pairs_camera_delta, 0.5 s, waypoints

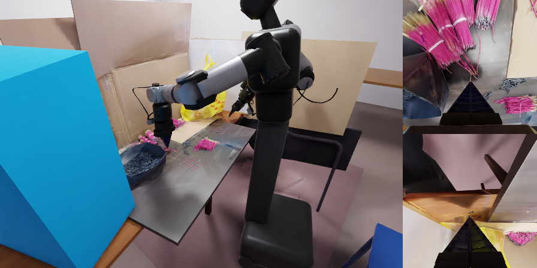R 194 -126 1475, -40 66 63, -49 43 -76, 3. L -177 61 1122, 0 87 49, 61 -39 69, 1. Camera 645, 0 -87 -50

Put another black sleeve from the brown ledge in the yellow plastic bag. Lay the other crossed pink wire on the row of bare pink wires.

R: position x=-70 y=+54 z=-124 rotation rx=+0.6 ry=-21.5 rz=-11.9 grip=-3 | L: position x=+134 y=-53 z=+38 rotation rx=+0.3 ry=-12.7 rz=-7.5 grip=-1
